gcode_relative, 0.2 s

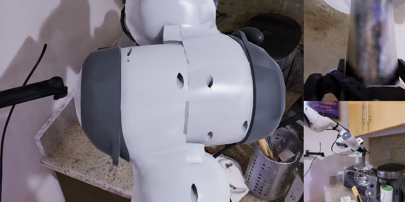R 620 284 391, 64 58 -51, -68 73 -4, 78. Camera -200 -76 915, 64 29 -71, 40 -91 -1

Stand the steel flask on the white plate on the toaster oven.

G91 G1 X3.9 Y2.7 Z-2.7 A-0.5 B0.5 C-0.1 S37.4
